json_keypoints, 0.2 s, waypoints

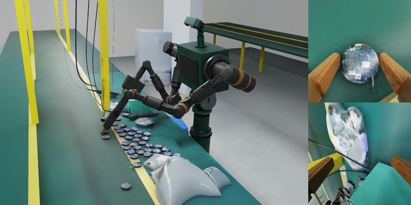R 353 -428 82, 55 0 -83, -83 2 -55, 72. L 587 -80 13, 47 -29 -84, -51 -86 1, 45. Camera 921 1670 832, -33 -88 -34, -94 35 0
{"right": {"points": [286.0, -427.7, 181.4, 390.8, -428.7, 107.0, 314.3, -427.2, 56.1]}, "left": {"points": [530.4, -46.2, 112.9, 570.2, -108.2, 12.9, 603.0, -52.6, 12.2]}}

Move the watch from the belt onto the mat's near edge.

{"right": {"points": [285.4, -429.6, 181.5, 390.2, -430.7, 107.1, 313.9, -429.2, 56.2]}, "left": {"points": [511.7, -39.7, 173.1, 552.8, -99.3, 72.8, 582.9, -47.6, 72.3]}}
